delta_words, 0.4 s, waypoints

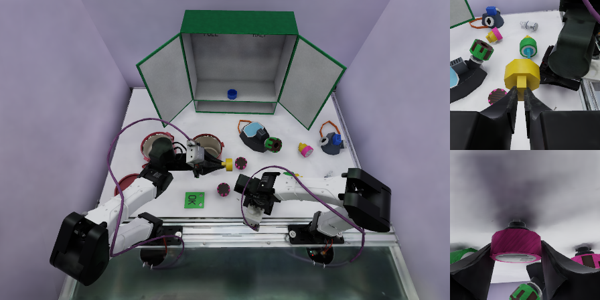R 145 820 270, 6 98 19, -94 -1 35, 52. L -17 640 304, 100 4 4, 4 10 -99, 9. Camera 850, 0 87 49, 100 0 0

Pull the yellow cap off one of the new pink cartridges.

R right 4 down 5 away 3 tipaway 2 tipright 2 close 41 L right 0 close 9
